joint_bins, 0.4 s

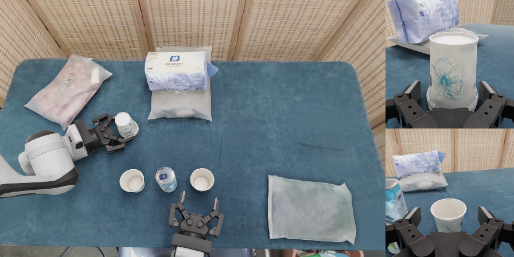R joints 7 16 54 -165 -110 95 125, 334 -47 111, 95 -15 -26, -16 -99 0, 85. L joints 45 46 -27 -122 -90 126 120, 578 222 20, 54 -80 -27, -83 -56 1, 85. Camera 245 -20 862, 37 0 -93, 5 -100 1

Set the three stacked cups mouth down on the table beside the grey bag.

128 128 128 128 128 128 128 254 143 99 131 110 141 113 115 254
